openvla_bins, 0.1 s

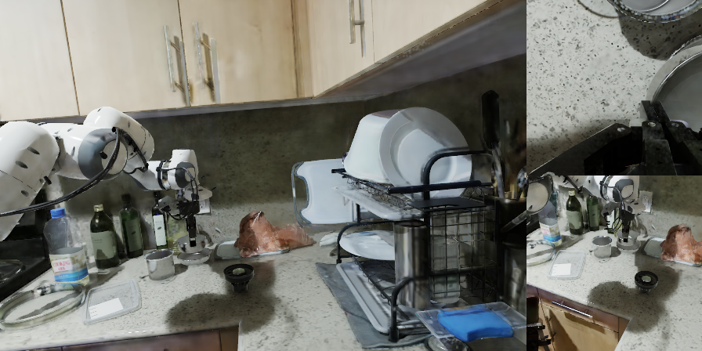R -260 249 1149, 6 99 16, -30 -13 94, 2. Camera 474, -8 -99 -13

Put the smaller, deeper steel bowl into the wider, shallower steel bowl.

127 128 131 128 128 128 0
